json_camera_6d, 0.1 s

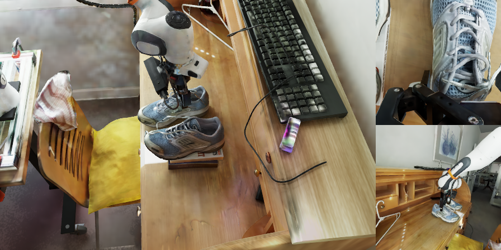R -27 -94 1203, 0 55 83, -34 -78 52, 88. Camera 1171, 0 -55 -83
{"arm": {"position": [-0.027, -0.094, 1.203], "rotation": [-0.939, 0.287, -0.190, -0.344, -0.784, 0.517], "gripper": 0.088}}

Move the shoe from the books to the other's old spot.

{"arm": {"position": [-0.027, -0.102, 1.192], "rotation": [-0.940, 0.284, -0.190, -0.342, -0.783, 0.519], "gripper": 0.088}}
